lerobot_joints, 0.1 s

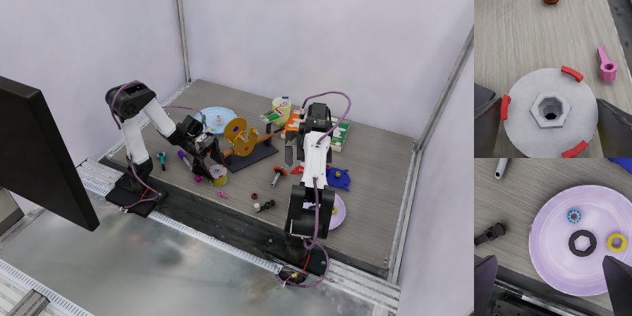R joints 14 57 61 -60 -6 -8, 211 -233 207, 51 25 -82, 43 -90 0, 87. L joints -20 89 21 18 68 49, 179 78 52, -11 -96 -27, -99 11 -1, 72. Camera -623 -412 1006, 65 33 -69, 45 -89 0
{"right_j1.pos": 14.4, "right_j2.pos": 56.6, "right_j3.pos": 61.1, "right_j4.pos": -60.4, "right_j5.pos": -6.4, "right_j6.pos": -8.4, "right_grip.pos": 100, "left_j1.pos": -20.4, "left_j2.pos": 88.6, "left_j3.pos": 20.9, "left_j4.pos": 17.7, "left_j5.pos": 68.4, "left_j6.pos": 48.9, "left_grip.pos": 83}

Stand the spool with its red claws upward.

{"right_j1.pos": 14.4, "right_j2.pos": 56.6, "right_j3.pos": 61.1, "right_j4.pos": -60.4, "right_j5.pos": -6.4, "right_j6.pos": -8.4, "right_grip.pos": 100, "left_j1.pos": -21.0, "left_j2.pos": 88.7, "left_j3.pos": 21.1, "left_j4.pos": 17.9, "left_j5.pos": 69.1, "left_j6.pos": 47.9, "left_grip.pos": 35}
